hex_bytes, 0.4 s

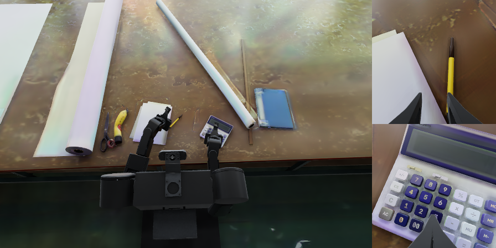R 174 1173 548, 10 76 64, 98 2 -18, 0. L -104 1163 652, 36 73 58, 83 2 -56, 29. Camera 1213, 1 88 48, 100 -1 0

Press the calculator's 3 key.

7D37FD7F17E5785817FFF80986389E7807A484EB34
